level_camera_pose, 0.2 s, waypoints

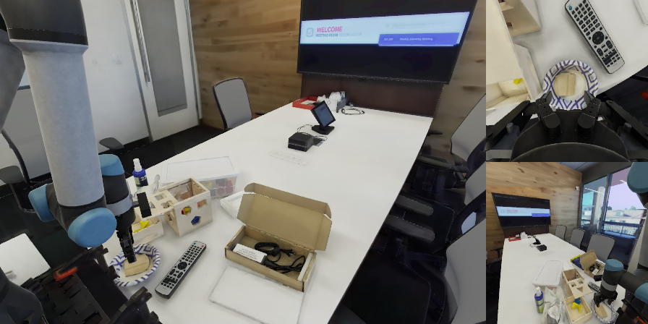R -348 568 543, 0 100 -1, 46 0 -89, 70. Camera 650, -1 46 89, 100 2 0
R413642386500600499546500411070

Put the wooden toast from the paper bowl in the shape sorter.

R413644386500600499545500411070
